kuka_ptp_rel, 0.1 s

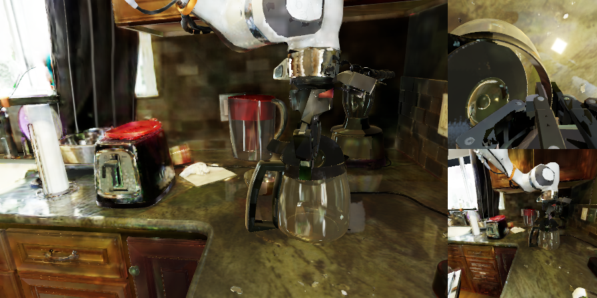R joints 3 19 -7 -96 -1 109 -125, 623 -45 171, -11 -6 -99, -84 -52 13, 10. Camera 225 -405 373, 50 82 -28, 84 -54 -6

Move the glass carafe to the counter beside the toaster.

PTP_REL {A1 -0.06, A2 -0.07, A3 0.06, A4 -0.02, A5 -0.04, A6 -0.04, A7 0.01}
GRIP(0.0)
